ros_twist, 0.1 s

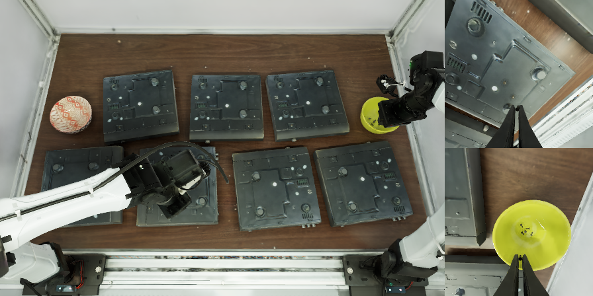R 390 -441 69, 15 5 -99, 19 -98 -2, 4. L 169 118 79, 9 -13 -99, -79 -61 1, 4. Camera -1 6 861, 36 0 -93, 0 -100 0

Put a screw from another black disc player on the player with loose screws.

right_twist: {linear: {x: 0.013, y: -0.010, z: -0.054}, angular: {x: 0.00, y: -0.02, z: -0.07}}
right_gripper: {position: 0.000}
left_twist: {linear: {x: 0.004, y: -0.018, z: -0.053}, angular: {x: 0.00, y: -0.02, z: -0.16}}
left_gripper: {position: 0.000}
